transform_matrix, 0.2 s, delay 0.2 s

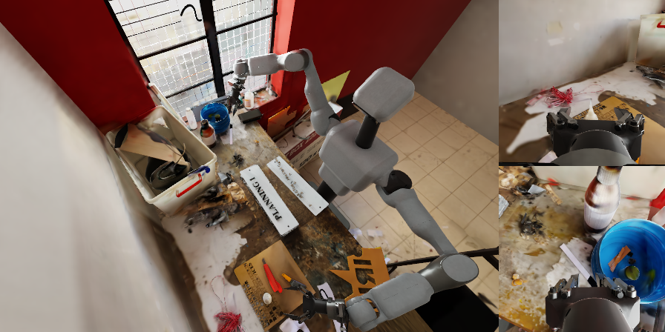R 316 -717 156, 35 12 -93, 39 -92 3, 33. L 653 326 149, 71 -57 -42, -63 -78 0, 88. Camera 762 227 1193, -27 -44 -86, -85 53 0
right matrix: 0.854 0.386 0.348 0.316 0.370 -0.922 0.115 -0.717 0.365 0.030 -0.930 0.156; gripper: 0.033
left matrix: 0.333 -0.625 0.706 0.653 -0.264 -0.780 -0.567 0.326 0.905 0.002 -0.425 0.149; gripper: 0.088

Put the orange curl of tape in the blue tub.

right matrix: 0.621 0.753 0.218 0.246 0.713 -0.658 0.243 -0.596 0.326 0.005 -0.945 0.073; gripper: 0.034
left matrix: 0.333 -0.625 0.705 0.653 -0.265 -0.780 -0.566 0.326 0.905 0.002 -0.426 0.149; gripper: 0.089
